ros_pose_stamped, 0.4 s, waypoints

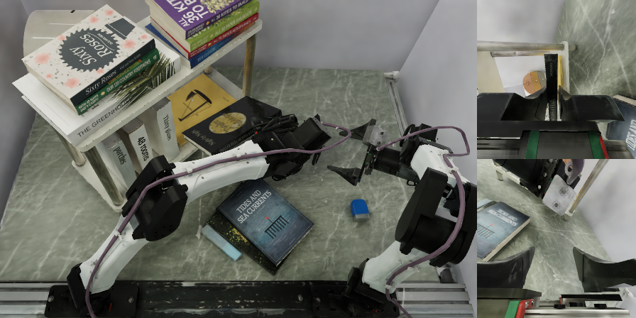R 332 -277 152, 43 89 -16, 87 -35 35, 84. L 391 -76 178, 90 10 -42, -38 -27 -89, 18. Camera -180 6 957, 52 -4 -86, -1 -100 4
right_pose: {position: {x: 0.3318, y: -0.2769, z: 0.1523}, orientation: {x: -0.563, y: -0.515, z: -0.600, w: 0.241}}
right_gripper: {position: 0.0842}
left_pose: {position: {x: 0.3908, y: -0.0762, z: 0.1776}, orientation: {x: -0.688, y: 0.484, z: -0.404, w: 0.359}}
left_gripper: {position: 0.0184}

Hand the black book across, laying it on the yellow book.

right_pose: {position: {x: 0.3316, y: -0.2768, z: 0.1521}, orientation: {x: -0.563, y: -0.515, z: -0.600, w: 0.241}}
right_gripper: {position: 0.0846}
left_pose: {position: {x: 0.4519, y: -0.0449, z: 0.1797}, orientation: {x: -0.708, y: 0.448, z: -0.403, w: 0.369}}
left_gripper: {position: 0.0054}
